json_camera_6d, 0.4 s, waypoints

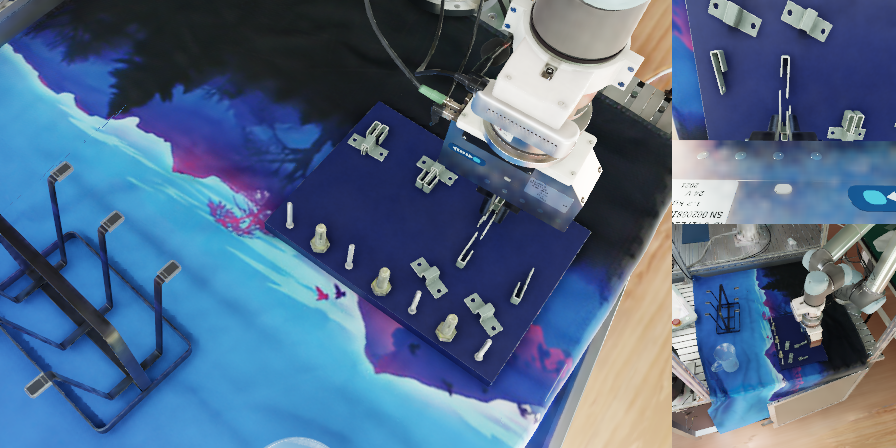R 176 -16 793, -6 49 87, -84 -50 22, 10. Camera 725, 5 -49 -87
{"arm": {"position": [0.176, -0.016, 0.793], "rotation": [-0.541, 0.717, -0.440, -0.839, -0.497, 0.222], "gripper": 0.010}}

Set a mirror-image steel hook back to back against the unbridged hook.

{"arm": {"position": [0.170, -0.050, 0.811], "rotation": [-0.596, 0.682, -0.423, -0.800, -0.545, 0.250], "gripper": 0.004}}
